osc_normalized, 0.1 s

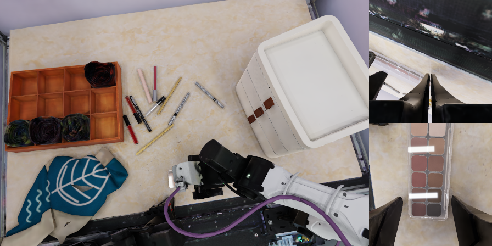R 159 -45 25, 0 60 -80, 100 -3 -2, 65. L 102 57 19, 19 -40 -90, -7 91 -42, 0. Camera 157 6 764, 23 -4 -97, -16 -99 0

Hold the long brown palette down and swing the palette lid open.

[0.000, 0.000, 0.000, 0.000, 0.000, 0.000, -0.46, 0.000, 0.000, 0.000, 0.000, 0.000, 0.000, 1.00]
